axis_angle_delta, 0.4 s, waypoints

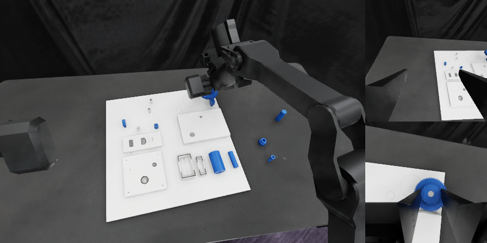R 562 -154 82, 49 9 -87, 17 -99 0, 30. L 348 246 280, 77 -2 -64, -1 -100 2, 86. Camera 171 22 537, 51 -12 -85, -18 -98 4

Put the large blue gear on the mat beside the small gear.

right position: 0.0 0.3 -0.1; rotation: 0.09 -0.48 0.87 0.3; gripper: 2.5
left position: 0.0 0.0 0.0; rotation: -0.70 -0.62 0.36 0.1
